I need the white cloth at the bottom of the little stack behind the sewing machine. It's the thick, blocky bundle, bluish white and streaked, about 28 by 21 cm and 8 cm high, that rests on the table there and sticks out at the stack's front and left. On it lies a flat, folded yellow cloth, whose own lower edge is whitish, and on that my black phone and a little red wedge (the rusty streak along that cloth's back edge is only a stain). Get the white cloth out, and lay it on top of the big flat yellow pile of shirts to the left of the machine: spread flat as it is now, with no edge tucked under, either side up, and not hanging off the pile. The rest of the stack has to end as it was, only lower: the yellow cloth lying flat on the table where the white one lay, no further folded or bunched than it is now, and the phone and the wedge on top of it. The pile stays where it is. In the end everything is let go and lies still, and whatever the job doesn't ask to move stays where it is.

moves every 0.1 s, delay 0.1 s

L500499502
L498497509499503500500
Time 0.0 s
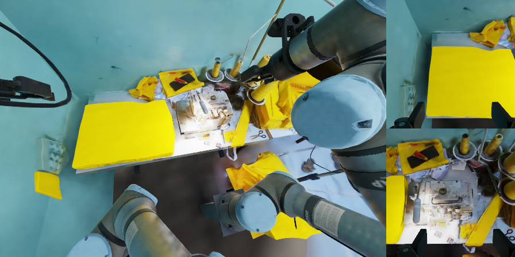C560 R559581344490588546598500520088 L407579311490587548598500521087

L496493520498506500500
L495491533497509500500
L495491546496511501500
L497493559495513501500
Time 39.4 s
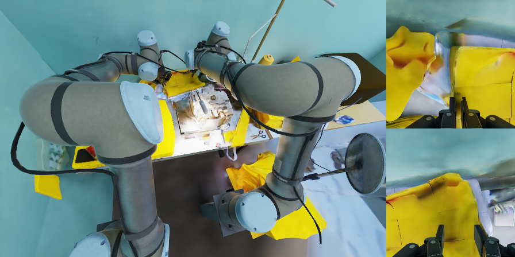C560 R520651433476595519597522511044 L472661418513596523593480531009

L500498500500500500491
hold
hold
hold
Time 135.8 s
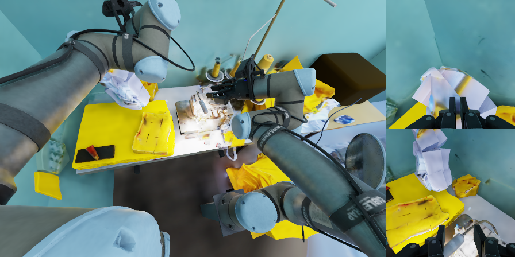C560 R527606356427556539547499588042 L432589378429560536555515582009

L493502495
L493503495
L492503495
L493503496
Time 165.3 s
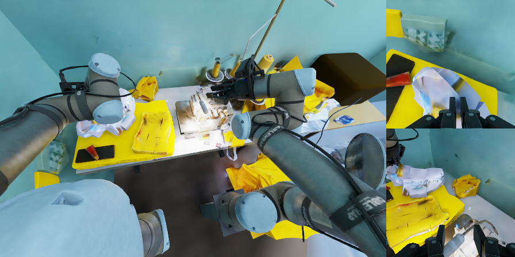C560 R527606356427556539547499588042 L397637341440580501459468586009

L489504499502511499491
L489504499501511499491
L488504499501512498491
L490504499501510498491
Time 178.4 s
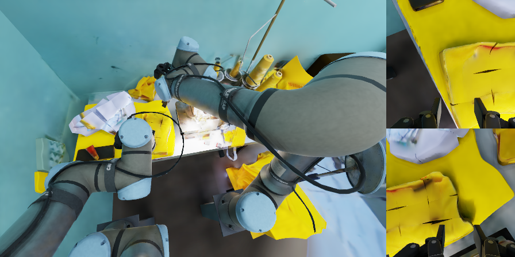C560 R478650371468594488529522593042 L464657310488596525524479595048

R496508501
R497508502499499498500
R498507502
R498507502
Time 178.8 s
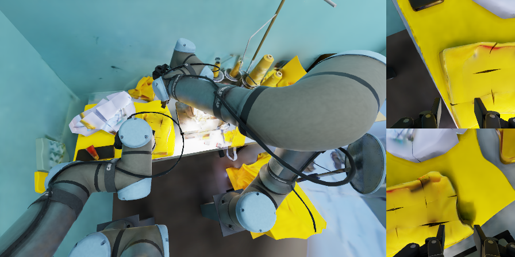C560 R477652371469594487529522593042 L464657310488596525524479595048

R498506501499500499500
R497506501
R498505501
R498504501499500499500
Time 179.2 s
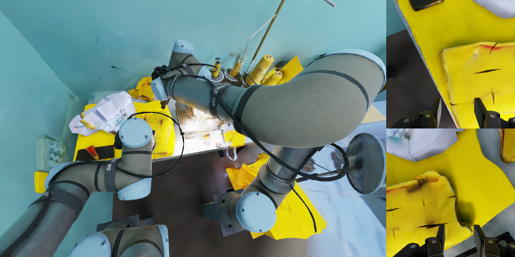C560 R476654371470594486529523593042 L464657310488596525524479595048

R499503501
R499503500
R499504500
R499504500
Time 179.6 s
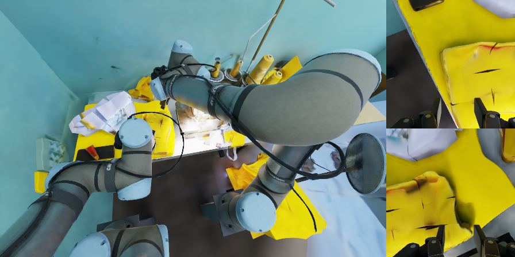C560 R476655372471595485529523593042 L464657310488596525524479595048

R499504501499499499500
R499504500
R499504501
R499503500
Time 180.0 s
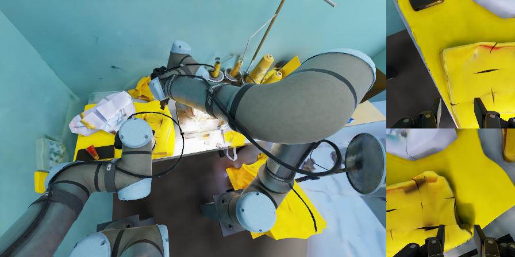C560 R475656372472595484528524593042 L464657310488596525524479595048

R499503501
R499503501
R499504501
R498503501499500499500
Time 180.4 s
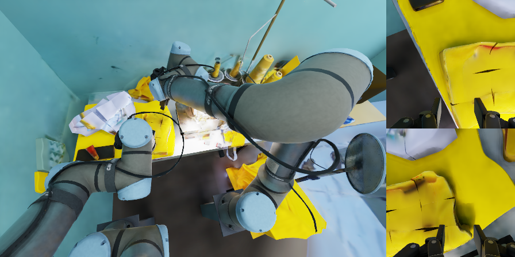C560 R475657372472595484528524593042 L464657310488596525524479595048

R499503500
hold
hold
hold
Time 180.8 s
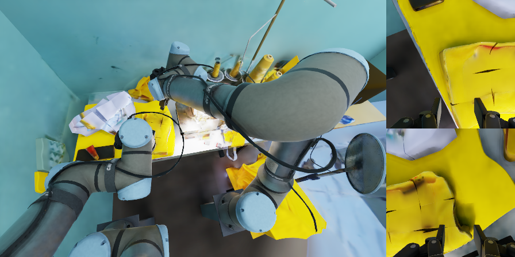C560 R475658372473595483528525593042 L464657310488596525524479595048

hold
R498505500 L499505501499500500500
R496509499 L497509502
R495512499 L496511503
R496511499 L496511502
R497510499 L497511501
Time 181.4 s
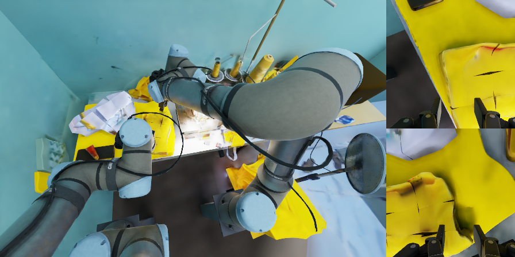C560 R473661372473595483528525593042 L463660311488596524524479595048

R497508499 L497510501
R497507499 L498508501
R497507499 L498507501
R498507499 L498507500
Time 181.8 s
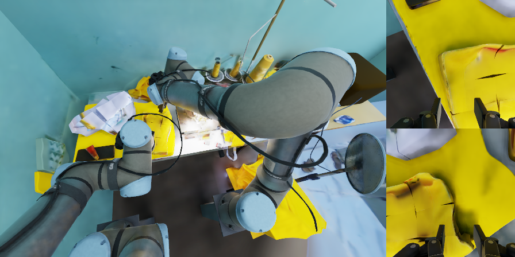C560 R472664372473595483528525593042 L462663312488596524524479595048

R498506499 L498507500
R498505500501500500500 L498506500499501500500
R498505499 L498506500
R499505499 L498505500
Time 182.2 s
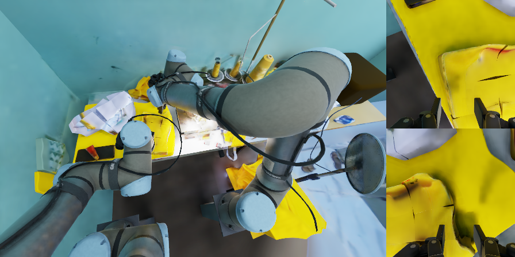C560 R471666372473595484528524593042 L462665312488596523525480595048

R499504499 L499505501
R499503500 L499505500
R499503500 L499505500
R499503500 L499504499
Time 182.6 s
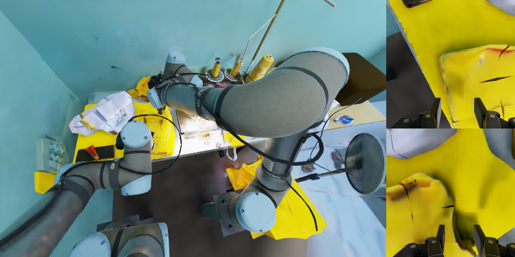C560 R471667371473595484528524593042 L461666313488596524525480595048

R499503499 L499504500
R499503499 L499504500
R499503499 L500504500
R499503500 L500503499
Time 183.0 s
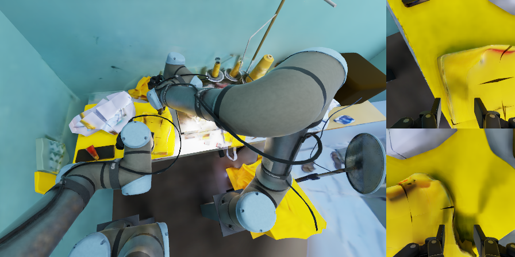C560 R471668371473595484528524593042 L461667313488596524525480595048

R500503500 L500504499
R500503500 L499504500
R499503499 L499504500
R499503499 L499504500
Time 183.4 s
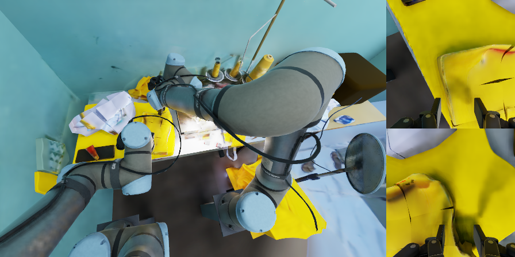C560 R470669371473595484528524593042 L461668313488596524525480595048

R499503499 L500504500
L500503500
hold
R500500500500500500460 L500501499500500500460
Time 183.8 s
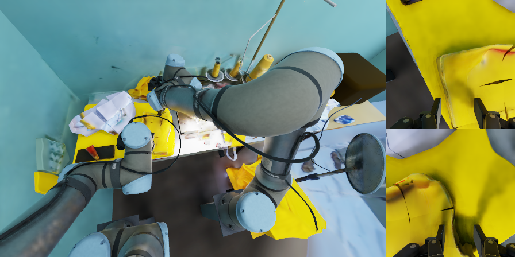C560 R470669371473595484528524593042 L461668313488596523525480595048

R500500500500500500460 L500501499500500500460
R500500500500500500460 L500501499500500500460
R500500500500500500476 L500500500500500500469
R500499500499499500490 L500498500501500500480
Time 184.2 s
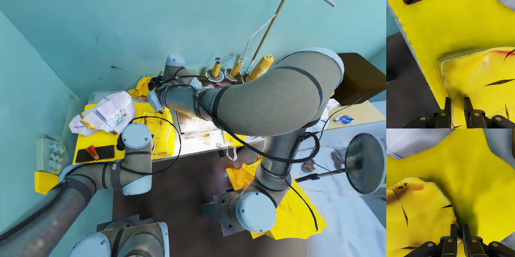C560 R471669372473595485529523593011 L461669312487596523525481595010

R500500498499499500490 L500498499500500500490
R499499498499500500490 L500498500500500500490
L500497500501500500490
hold
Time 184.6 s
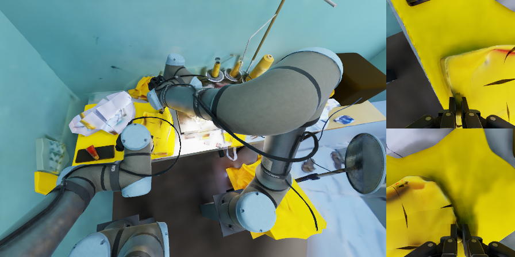C560 R471669372473595484529524593011 L461668312487596523525481595010

hold
hold
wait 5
R499493499 L500494502
R499487497 L501489503
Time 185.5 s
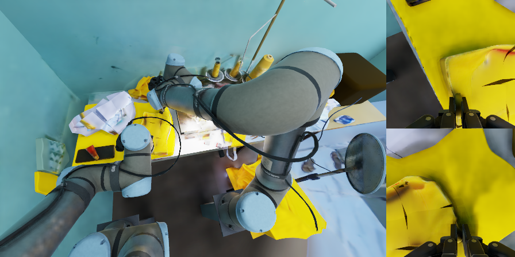C560 R471669372473595484529524593011 L461668312487596523525480595010

R499488497 L501490503
R498487497 L501490504
R498486497 L501488504
R498487497 L501489504
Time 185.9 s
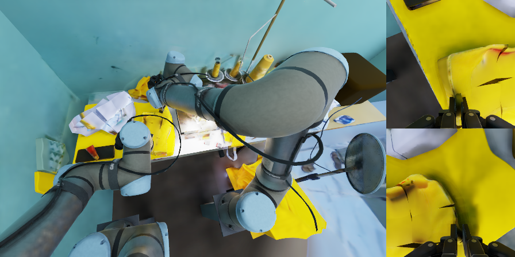C560 R471665371473595484529524593011 L461664313487596523525480595009

R498487498 L501489503
R498485497 L501488504
R498483497 L501486504
R498483497 L501486504
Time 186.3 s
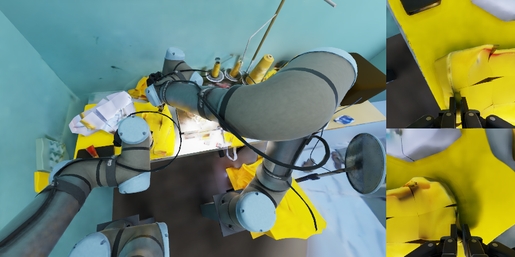C560 R471661369473595484529524593011 L461660314487596524525480595009

R498483497 L501486504
R498481496 L501484505
R499486498500500500491 L501489504
R499486498500500500492 L500488504
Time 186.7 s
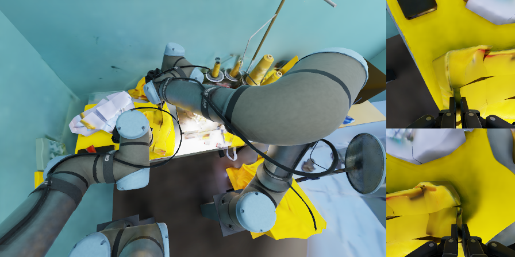C560 R470656368473595484529524593009 L461655315487596524525480595009

R499485499500500500492 L500487504
R499481498 L500483505
R499484499 L501487504
R500484500 L501487504
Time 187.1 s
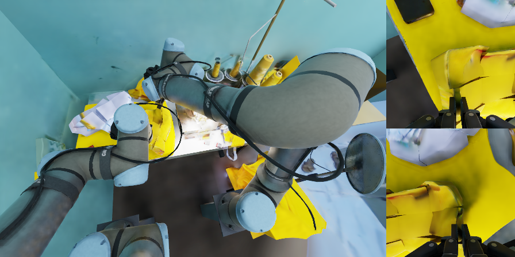C560 R470651367474595483529524593009 L461650317487596524525480595009

R501484502 L501486504
R501481503 L500483505500501500491
R501481503501501501492 L501484505
R501481502 L501484505
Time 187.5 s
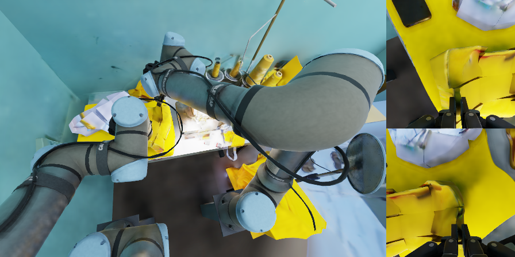C560 R470646368473595483529524593009 L462645318488596523526480595009

R501485502 L500488504
R501485503 L500487504500501500491
R502484504500501500492 L500486504
R502481504 L501483505500502500491
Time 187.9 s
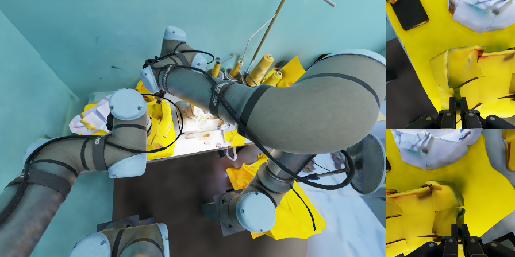C560 R471641369473595484529524593009 L462641319488596523526480594009

R502481504500502500492 L500483505
R502481504 L501483505
R502483504 L500485505
R502489503 L500491503
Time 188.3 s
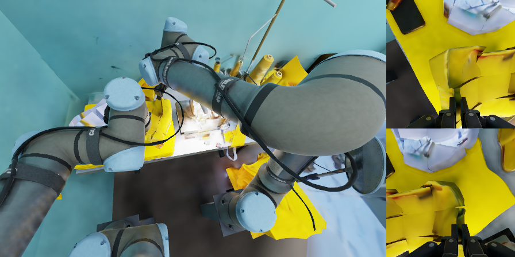C560 R471635370473595484531524592009 L462635321488597523528481594009

R501494501 L500496501
R501497501
R500497500
R500498500
R500498500
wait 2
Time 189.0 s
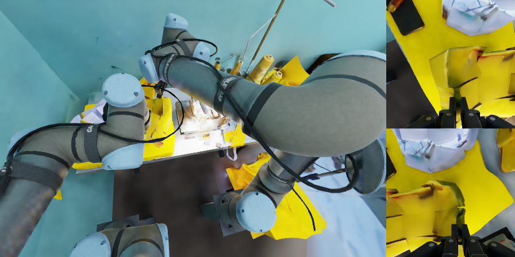C560 R472634370473595484531524592009 L462634321488596524528480594009

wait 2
R503497505501503501492 L500498506500503500491
R505495509501505501492 L499496511500505500491
R507494513500506500492 L498495515500506500491
R507494512500505500492 L497494515500505500491
R507495513500505500492 L497494516500505500491
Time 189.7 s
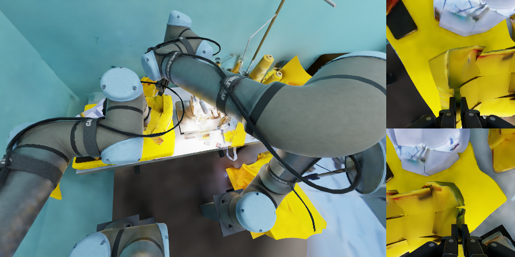C560 R474632374471595487537524590009 L461632326490596524533480592009

R507495512500505500492 L498494516500505500491
R507494513500506500492 L498495515500505500491
R505497510500504500492 L498496511500504500491
R505498510500504500492 L497497511500504500491
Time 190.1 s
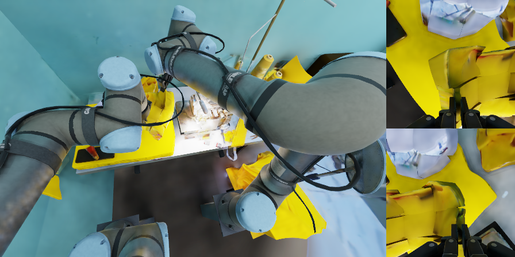C560 R476630378470595489543523587009 L461630331491596525539480590009

R505497511500504500492 L497497513500505500491
R507497513500506500492 L497497516500505500491
R506497514500505500492 L497497516500505500491
R506497514500505500492 L497497516500505500491
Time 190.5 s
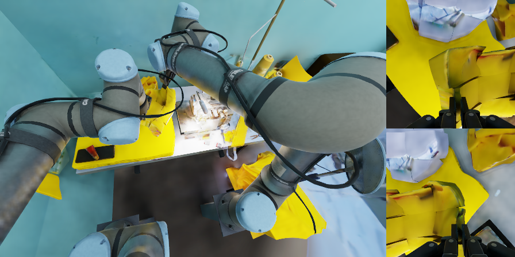C560 R478628382469595491547523585009 L460628336493596526545480587009

R506497514500505500492 L497496516500505500491
R507498513499505499492 L497496516500505500491
R506498513499505500492 L497497515500505500491
R505499511500506499492 L496498515500505500491
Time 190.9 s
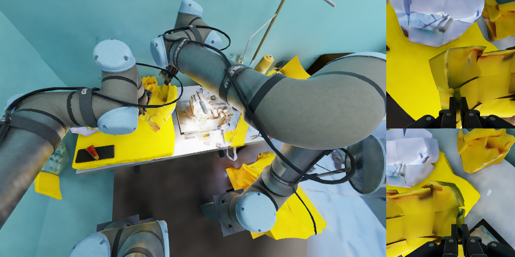C560 R481626387469595493553523582009 L459627342494596527550480584009

R504500510500507500492 L496499515499505500491
R503500510500507499492 L496499516499506500491
R503499510500507500492 L496499516499506500491
R504500510501507499492 L496499516500506500491
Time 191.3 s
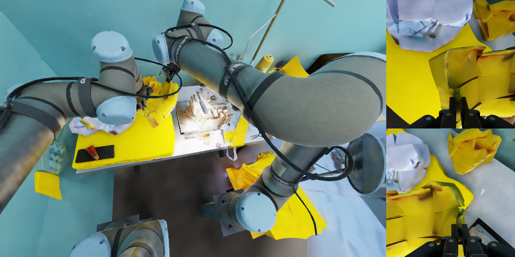C560 R482626390469595496560523577009 L458626347496596526556480580009

R504500509500506500492 L496500514500505500491
R504501508500506499492 L497501514500505500491
R503501509500506500492 L496500515499505500491
R503501510500506499492 L496500516499505500491
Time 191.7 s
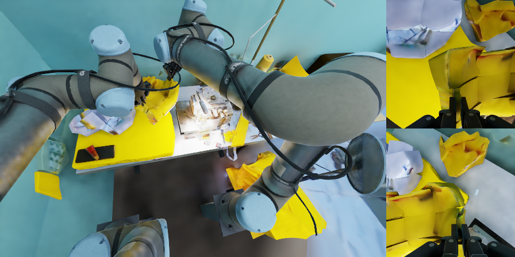C560 R483625393470595499566522572009 L457626353498596526562481576009

R503501510500506500492 L495501516499505500491
R503501510500506499492 L496501516500505500491
R504502510500507499492 L495501516500506500491
R503502507500505499492 L497501511500504500491
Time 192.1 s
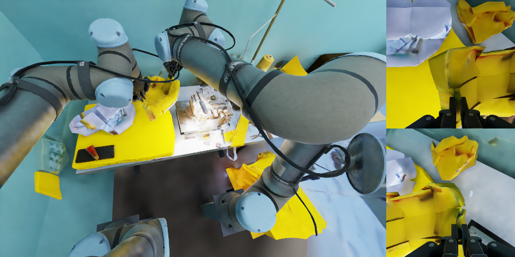C560 R484625397470595501571521567009 L456626359500597526567481572009

R503502507500505500492 L496501511500504500491
R502501508500505500492 L496501512499504500491
R504502510500506500492 L495501516499506500491
R504501510500506499492 L496501516499505500491
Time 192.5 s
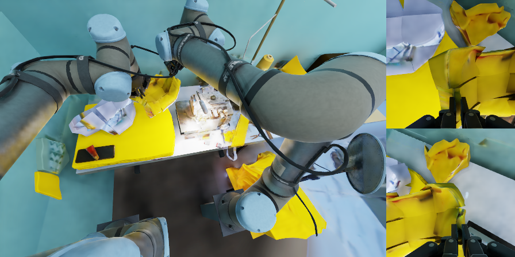C560 R485625399470595503576521562009 L454626363501597525571481568009

R504502511500506499492 L496501516500505500491
R503502511500507499492 L496501516500505500491
R503502508500505500492 L496501512500504500491
R503501507500505500492 L497501512499504500491
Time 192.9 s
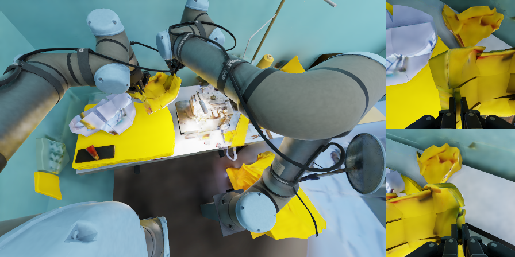C560 R487625403471596506581520556009 L453625369502597525575481563009

R504502508500505500492 L497502513499505500491
R505502510500507499492 L497502516499506500491
R506502510501507499492 L497502516500506500491
R505502510501507499492 L497501516500505500491
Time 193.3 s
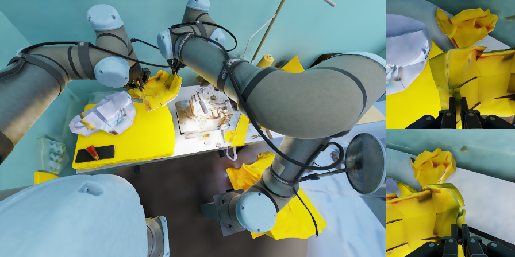C560 R488625406473596509585520550009 L453626374504597525579482558009

R505503509500506500492 L497502516500505500491
R504502506500504500492 L497502510499503500491
R505502507500504500492 L499502510499504500491
R506502508500505499492 L501502512499504500491
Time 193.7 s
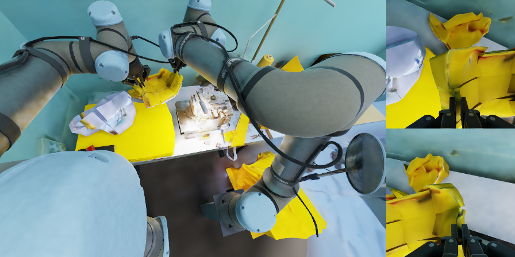C560 R490626408473596511587519544009 L452626378505597524582482554009

R508502510500507499492 L502502517500505500491
R508503509500507499492 L503503516499505500491
R508504509500507499492 L502503516499506500491
R507504508500506499492 L502503514499505500491
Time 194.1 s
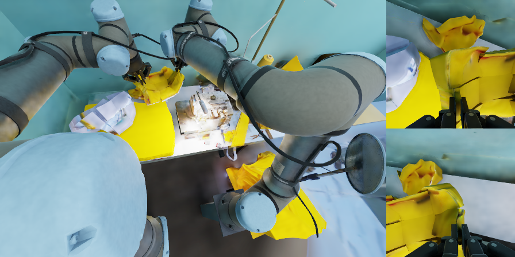C560 R493626411475596513591518537009 L453626384507597523585483549009

R508503509500505499492 L504503513500505501491
R510503509500505499492 L506503513500504501491
R512504510500506499492 L508504514499504501491
R512504510500506499492 L507504515499504500491
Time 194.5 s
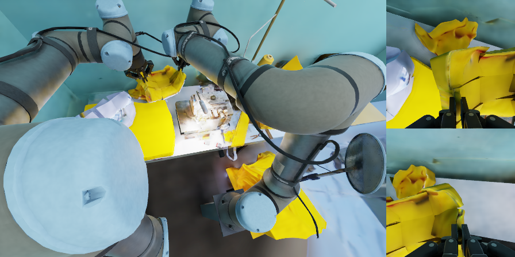C560 R496627414478596515594517530009 L454627389507597522588483544009

R511504510500506499492 L507504514499504500491
R510503509500505499492 L506503513500504500491
R511504508500505499492 L508504512499504500491
R512504508500505499492 L509504513499504500491
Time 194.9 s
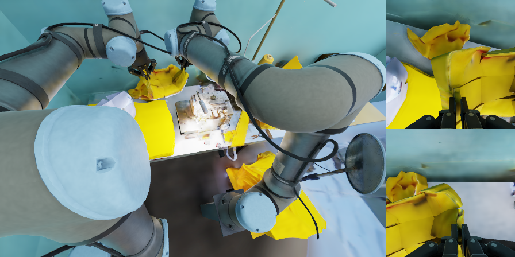C560 R500627418480596517596516524009 L457627394508597522590484540009

R513505508500506499492 L510505513499504500491
R513505508500506499492 L510504513500504501491
R513504508500506499492 L510504512500504501491
R514505507500505499492 L510504512499504501491
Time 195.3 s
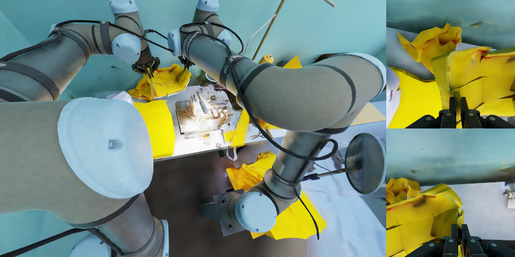C560 R505628420482597519597515517009 L461628399508597521592485535009

R510504505500504499492 L507504509
R510504505500504499492 L507504509499503500491
R510505506499505499492 L508505510500503500491
R513506507500505499492 L510505512499504500491
